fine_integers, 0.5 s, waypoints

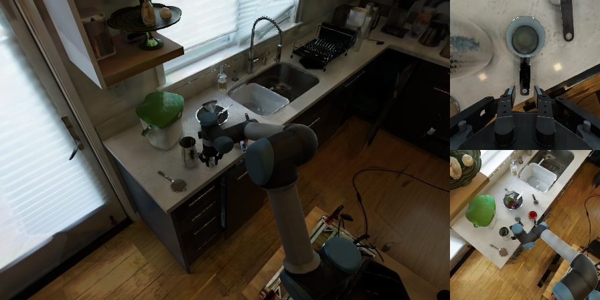R 696 -48 53, -1 0 -100, -48 -88 1, 32. Camera 15 514 1079, 50 -48 -73, -69 -72 0
69607,-4786,5326,30398,-7759,-135,3169

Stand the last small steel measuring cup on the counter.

60674,-4821,14846,30395,-7760,7,8467
